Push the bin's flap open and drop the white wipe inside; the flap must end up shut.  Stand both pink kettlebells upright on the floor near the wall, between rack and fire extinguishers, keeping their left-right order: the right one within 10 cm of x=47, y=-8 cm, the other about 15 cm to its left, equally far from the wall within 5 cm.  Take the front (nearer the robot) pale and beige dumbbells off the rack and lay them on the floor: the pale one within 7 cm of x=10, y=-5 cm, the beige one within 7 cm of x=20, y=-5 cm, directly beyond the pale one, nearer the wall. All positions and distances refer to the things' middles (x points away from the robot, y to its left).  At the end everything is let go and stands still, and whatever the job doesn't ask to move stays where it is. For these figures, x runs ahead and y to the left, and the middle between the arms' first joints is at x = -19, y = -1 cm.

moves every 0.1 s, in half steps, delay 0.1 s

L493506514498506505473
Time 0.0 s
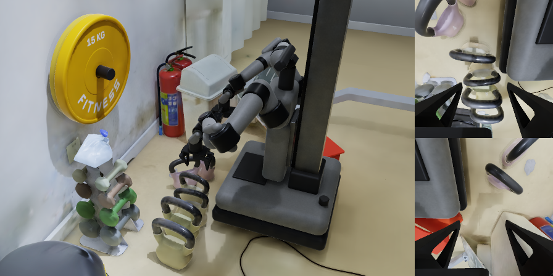C534 R522781686502600497406503535089e589693721 L491782607506600501592495461090e514695537

L479512528496512512473
L466524556496526523486
L452528575494534533500
L450530591493540535500e445522589
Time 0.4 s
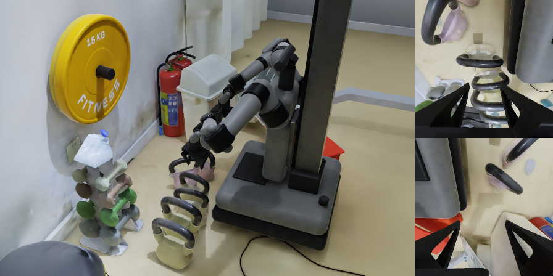C534 R522781686502600497406503535089e589693721 L486787616492600497585505447062e509699544

L447528599493542537500e450518595
L438526604494544539500
L443528606494546539500
L452528601495544536500
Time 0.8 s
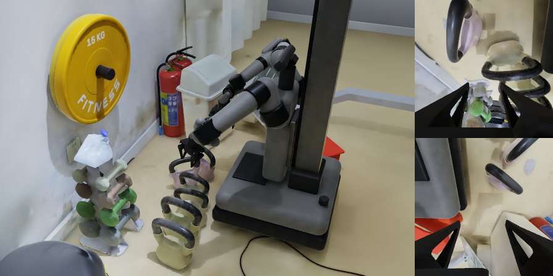C534 R522781686502600497406503535089e589693721 L475794634466594497562520424062e501704561

L456528595494542533500
L463518575496532527500
L475510555497522520500
L487504531499512509500
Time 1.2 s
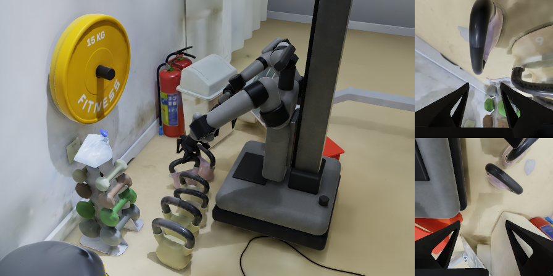C534 R522781686502600497406503535089e589693721 L469799648450587503540526412062e498708574

L492500512
L493498503
L492498501
L493498503
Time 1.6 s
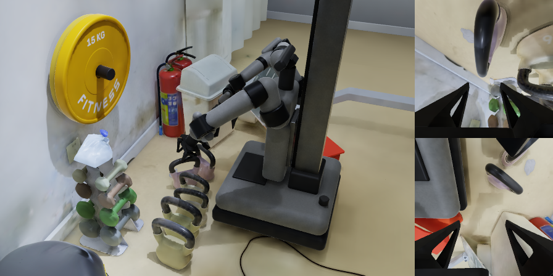C534 R522781686502600497406503535089e589693721 L469800650450586504538526411062e498709576

L493498503
L494498500
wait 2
L490518508
L483538516501498502500
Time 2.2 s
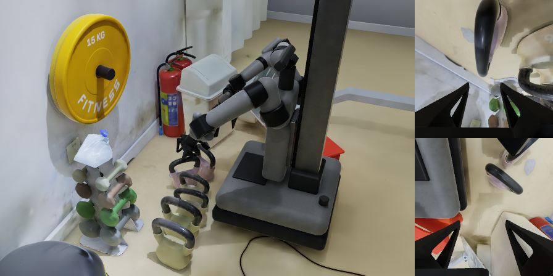C534 R522781686502600497406503535089e589693721 L468800650449586504537526411062e498710577

L488552518
L499558520
L498552516
L494544513
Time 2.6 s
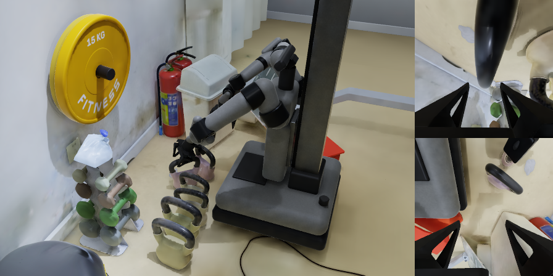C534 R522781686502600497406503535089e589693721 L463810652447585503538527411062e498716581

L502526510501500497460
L507510508501500497460
L507502506502500499460
L505500507502500499474
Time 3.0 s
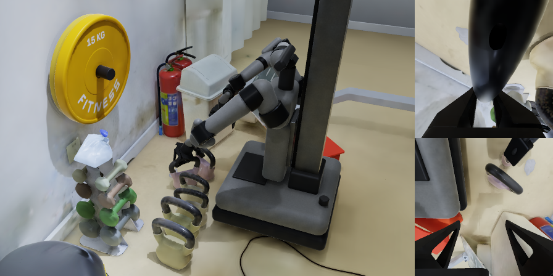C534 R522781686502600497406503535089e589693721 L463813653448585503538526411026e499719582

L505500507502500499476
L505500507502500499476
L505500507502500499476
L505500507
L505500507
L505500507
L505500507
L505500507
L505500507
L505500507
L505500507
L498490512503500501490
L490478519506500504490
L479464523507498508490
L467452526509498512490
L451440533512502515490
L434426539514508518490
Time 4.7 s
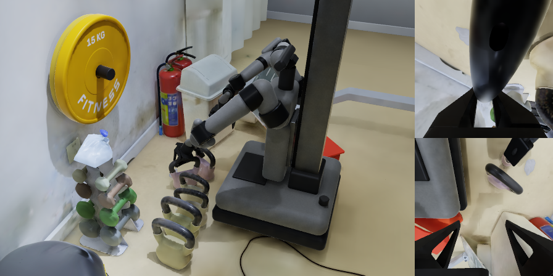C534 R522781686502600497406503535089e589693721 L462813653448585503538526411026e498719582

L415420540513516521490
L398418536513516523490
L389420535513514523490
L384422533511510523490
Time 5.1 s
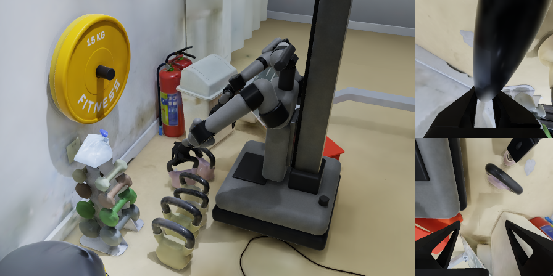C534 R522781686502600497406503535089e589693721 L459813655450586511527527408025e498718581

L388422532510508524490
L390424527509504522490
L398424530510502520490
L400424531510502520490
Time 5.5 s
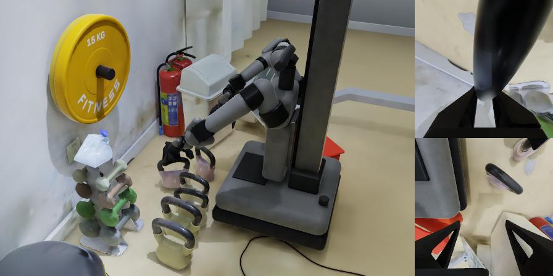C534 R522781686502600497406503535089e589693721 L446813655449585513521527406026e498717582

L402426530512500519490
L402428530512500519490
L404430530509498518490
L405432527509498518490
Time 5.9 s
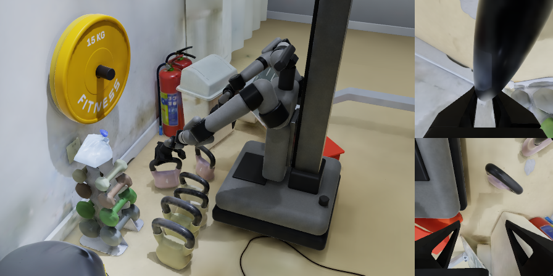C534 R522781686502600497406503535089e589693721 L437813655449585514520527406026e498718585

L409432525509498516490
L414436521509498516490
L431438521509498516490
L436440519509498516490
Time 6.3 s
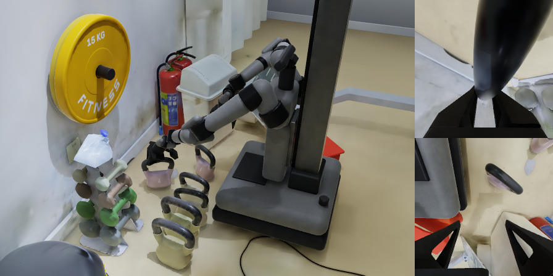C534 R522781686502600497406503535089e589693721 L429813655448584514521528406026e498719589

L436440519508498514490
L435438520508498514490
L416426522510498515490e496482527
L431434517509496516490
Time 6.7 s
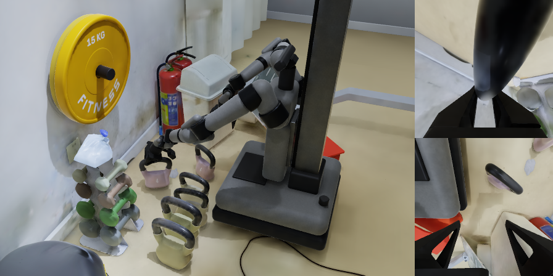C534 R522781686502600497406503535089e589693721 L424812655448584514520528406026e498720591

L446438515506498515490
L449444514505500513490
L452442519508500514490
L448442516508498514490
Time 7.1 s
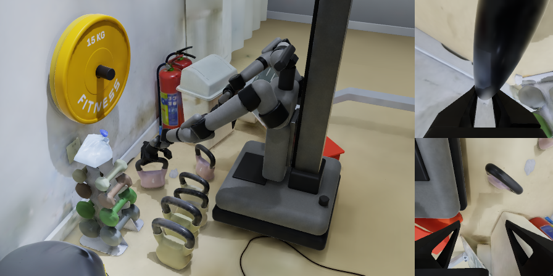C534 R522781686502600497406503535089e589693721 L422812655448585514520528406026e498720594

L448440516506498515490
L452440515508498514490
L457440515508498514490
L457442515508498514490
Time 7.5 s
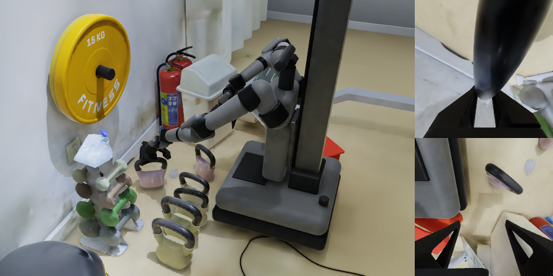C534 R522781686502600497406503535089e589693721 L421812655448584514520528406026e498720595

L457440515508498514490
L500500500500500500490
hold
L496494500
L496494500
L494494500
L496494500
L494494500
L496496500
L496494501
L496494501
L496496500
L496496500
L496496501
L496496501501500502538
L498496501501500502538
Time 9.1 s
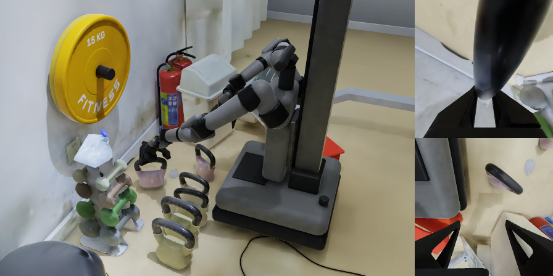C534 R522781686502600497406503535089e589693721 L421812655448584514520528406030e498720595

L498498501500500500533
L507510495499500498512
L510512498
L508510499
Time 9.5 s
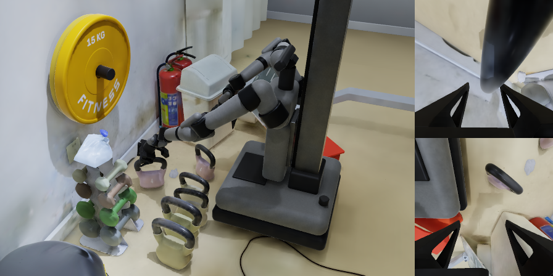C534 R522781686502600497406503535089e589693721 L419810655446583514520529406062e498719594

L504504499
L503504497
L508480493
L515454490
L520412464501492497509
L519378441506482498509
R475504501499512503500e475496497 L526374414512468493505
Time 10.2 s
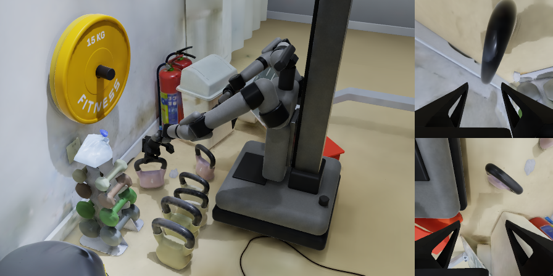C534 R522781686502600497406503535089e587694722 L427797653450585516524531408070e497710581

R449508503496522506500e459512499 L537392393516454485500
R400508509495540515500 L547404385518448480500
R369514507492552518500 L548404388518450480500
R377538495486558514500 L542402389521452483500
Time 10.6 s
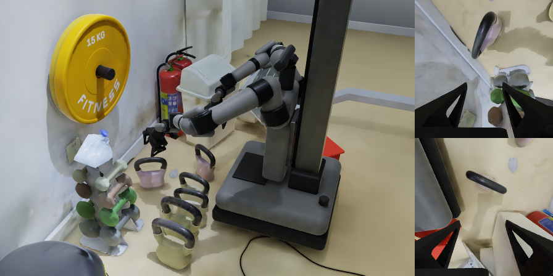C534 R502781690491600495420496560089e578704720 L438777633457590512557537426070e502693559

R389550480484558513500 L536404385523450487500
R398560470484560515500 L512412373525454497500
R409570461484560515500 L493418369527460504500
R431590441483558511500e462678388 L467442358526468516500
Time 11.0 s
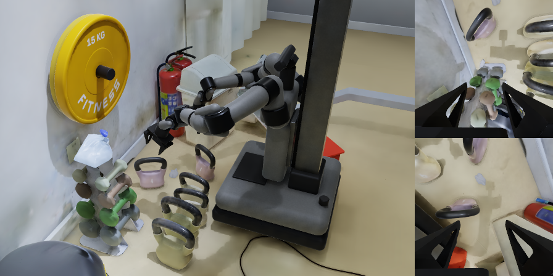C534 R479789689475597495455493589089e565733710 L443760610459590515578544455070e515682542

R442600435484558513500e474664360 L448460359525476525500
R448610428482556514500 L431482370523486532500
R450616434484556515500 L420504375521492537500
R457628451488538509500 L413518373517494538500
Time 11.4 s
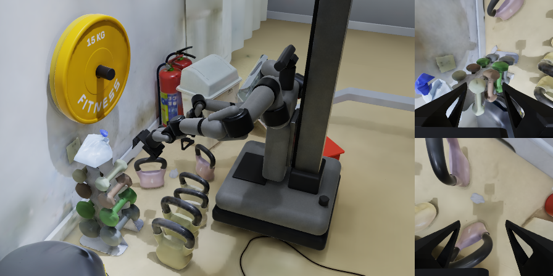C534 R468807681465594499490498600089e560758688 L431753589440576525570565471070e525678532

R463632465491522506500 L414518381516496539500
R476602493498510501500 L434516414509498529500
R485568500 L455518440506498519500
R486526497e486498482 L480510487506502509500
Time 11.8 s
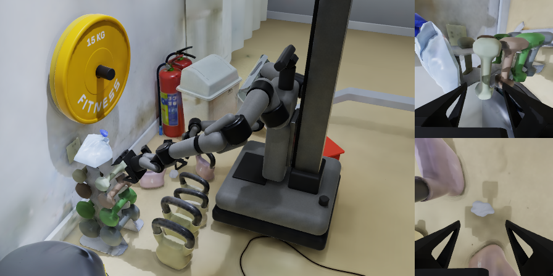C534 R463834675464593500506502600089e556764674 L414755565421554528551584481070e524684531

R486498501e494502485 L496506506
R492492497 L500502504
R499498496
hold
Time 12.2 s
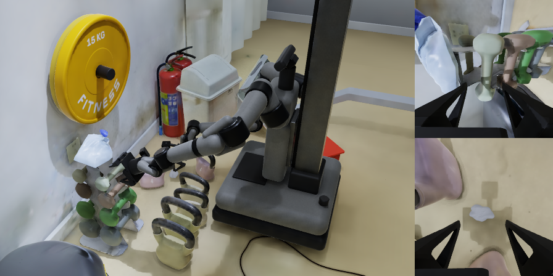C534 R461833676462592501506501600089e555763672 L413756566421553529550585481070e522685531

hold
hold
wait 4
R495520498
R488540498
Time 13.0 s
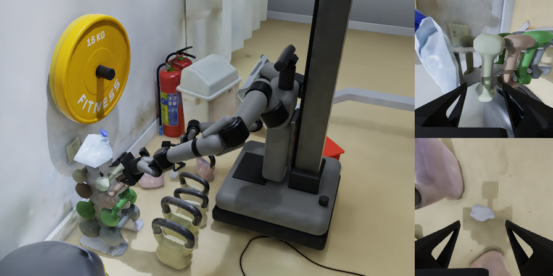C534 R460834676462592500506502600089e554763672 L413756566421553530550585482070e522685531

R490552497
R487546501
R481532501
R483526500
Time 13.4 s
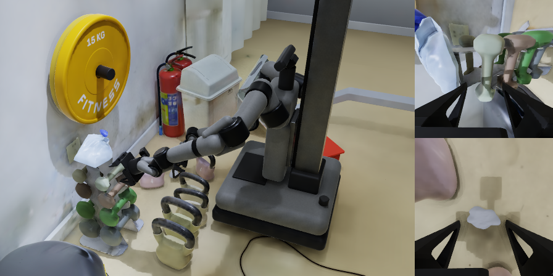C534 R459845675463593500506502600089e549760670 L413756566421553530550585482070e522685531

R489512500501500502495
R496504500501500502495
R503506503502500499491
R505506502502500499491
